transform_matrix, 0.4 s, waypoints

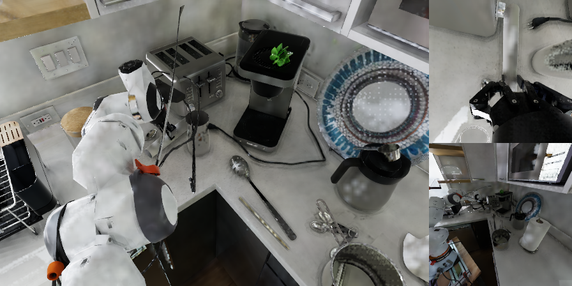R 704 365 39, 20 -10 -97, -36 -93 2, 40. Camera 92 -54 802, 62 23 -75, 35 -94 0
matrix: 0.909 -0.365 0.201 0.704 -0.350 -0.931 -0.104 0.365 0.225 0.024 -0.974 0.039; gripper: 0.040

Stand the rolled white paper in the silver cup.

matrix: 0.897 -0.381 0.223 0.708 -0.368 -0.925 -0.098 0.368 0.244 0.006 -0.970 0.031
